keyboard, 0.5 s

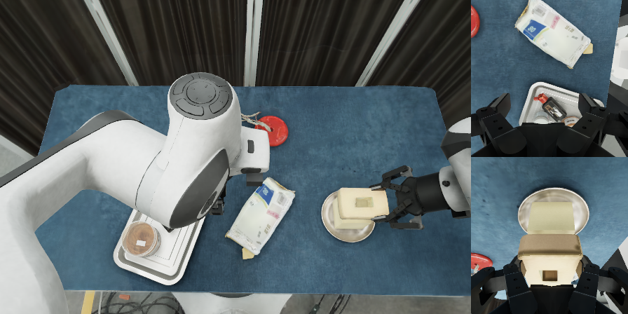R 315 740 175, -61 79 1, -1 0 -100, 57. L -41 631 192, 0 100 0, -1 0 -100, 85. Camera 859, -1 93 37, 100 1 0

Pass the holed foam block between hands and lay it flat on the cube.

R> f14 w1 x40
